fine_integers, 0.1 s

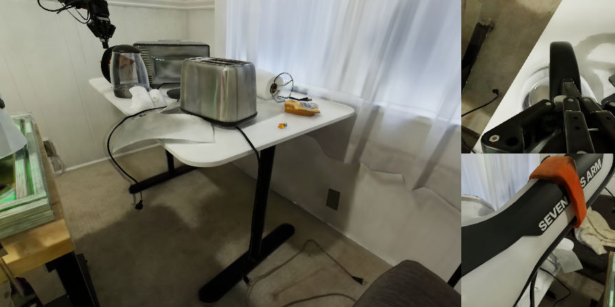R 402 530 197, -4 -8 -100, 87 49 -7, 0. Camera 105 -653 279, 58 67 -47, 77 -64 3
40180,53016,19721,15821,27020,-1351,0

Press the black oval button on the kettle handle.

40280,52955,18904,15904,27215,-1439,2
